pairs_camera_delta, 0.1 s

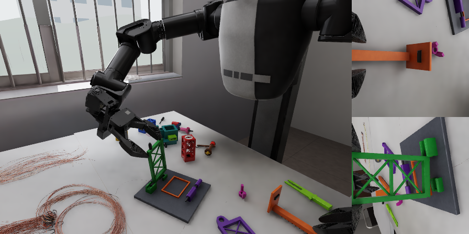R -63 99 636, 79 60 -15, 49 -48 73, 73. L 356 264 506, -44 46 77, 78 -23 58, 37. Camera 479, 1 -93 -38

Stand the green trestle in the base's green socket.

R: position x=+0 y=+9 z=+4 rotation rx=-0.1 ry=+0.4 rz=+0.2 grip=-14 | L: position x=+0 y=+0 z=+0 rotation rx=+0.0 ry=+0.0 rz=-0.1 grip=-2
